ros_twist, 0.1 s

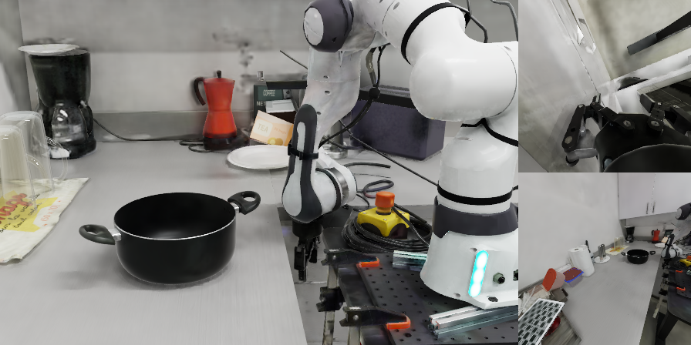R 188 -490 -163, -6 -7 -100, 42 91 -9, 87. Camera 392 891 577, -5 -95 -32, -100 6 0

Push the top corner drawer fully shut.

twist: {linear: {x: 0.013, y: 0.101, z: 0.020}, angular: {x: 0.00, y: 0.00, z: 0.00}}
gripper: {position: 0.088}
